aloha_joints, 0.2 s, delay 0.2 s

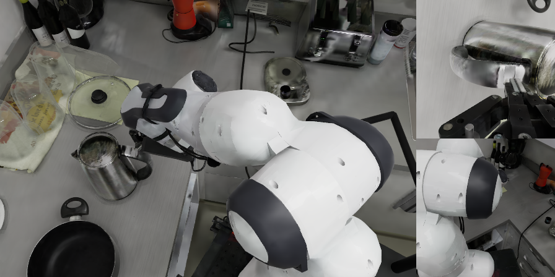R joints -11 -7 -11 -149 58 150 -16, 129 475 248, -31 46 -83, -47 68 56, 0. Camera -174 62 1142, 42 25 -87, 52 -85 0
[-0.196, -0.128, -0.184, -2.599, 1.017, 2.615, -0.278, 0.00]

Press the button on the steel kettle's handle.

[-0.195, -0.119, -0.185, -2.594, 1.024, 2.614, -0.281, 0.00]
